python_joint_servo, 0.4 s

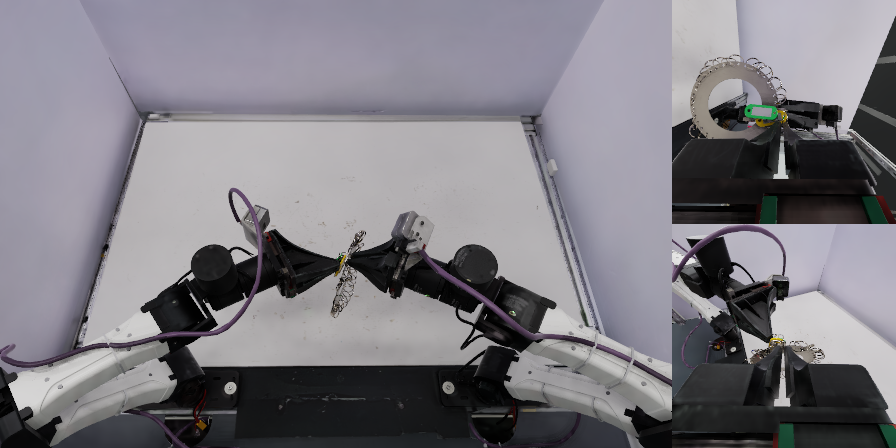R joints 57 43 40 1 -7 -1, 150 -28 302, 43 90 -4, 90 -43 1, 2. L joints -52 44 31 10 11 -95, 144 17 302, 46 -89 -6, 10 -1 99, 3. Camera -172 9 946, 52 0 -86, -1 -100 0
right.servo_j([1.003, 0.755, 0.691, 0.019, -0.125, -0.012])
right.gripper.move(0.002)
left.servo_j([-0.903, 0.769, 0.541, 0.180, 0.194, -1.655])
left.gripper.move(0.003)

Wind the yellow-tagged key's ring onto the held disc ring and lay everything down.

right.servo_j([1.098, 0.688, 0.652, -0.017, 0.039, 0.026])
right.gripper.move(0.000)
left.servo_j([-0.979, 0.757, 0.565, 0.110, 0.023, -1.710])
left.gripper.move(0.000)
